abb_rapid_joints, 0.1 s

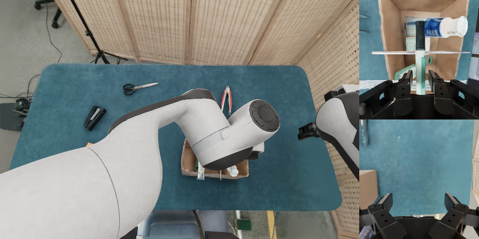R joints -9 -11 -15 -135 -4 124 -66, 430 -450 263, -1 0 -100, -1 -100 0, 85. L joints -9 14 -40 -119 17 122 -14, 383 -138 190, -1 15 -99, -100 0 1, 28. Camera 229 -33 852, 37 2 -93, 6 -100 0
T_ROB_R: MoveAbsJ [-9.2,-10.6,-15.2,-134.7,-3.9,123.9,-66.2], vmax, fine, tool0;
T_ROB_R: g_MoveTo 85.0;
T_ROB_L: MoveAbsJ [-9.3,14.0,-40.0,-118.9,17.2,121.7,-13.9], vmax, fine, tool0;
T_ROB_L: g_MoveTo 27.8;

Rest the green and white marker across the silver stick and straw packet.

T_ROB_R: g_MoveTo 84.6;
T_ROB_L: MoveAbsJ [-9.0,12.6,-40.4,-118.3,15.8,120.1,-12.8], vmax, fine, tool0;
T_ROB_L: g_MoveTo 27.7;
